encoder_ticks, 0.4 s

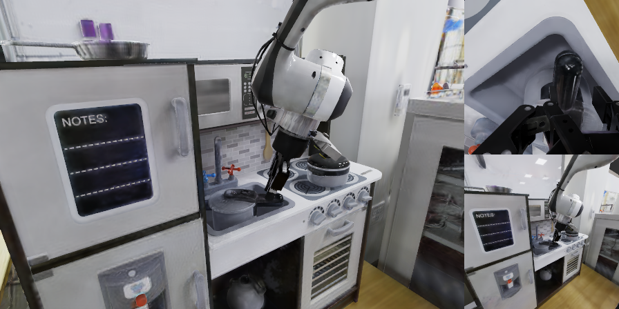R joints -10 30 0 -116 38 152 -93, 628 -71 45, 22 26 -94, -78 63 0, 42. Camera 160 331 353, 80 -50 -32, -54 -84 -4
1939,2393,2051,723,2475,3774,985,42

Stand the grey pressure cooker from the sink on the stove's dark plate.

1937,2425,2064,737,2490,3812,972,43
